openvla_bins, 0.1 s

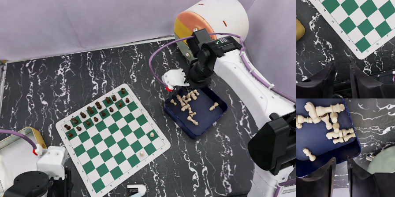R 173 -53 722, -20 33 92, -32 -91 26, 20. L -232 240 549, 4 -20 98, 100 7 -3, 24. Camera 754, 0 -40 -92

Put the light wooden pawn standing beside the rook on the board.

129 131 135 125 128 128 56 128 128 128 128 128 128 71
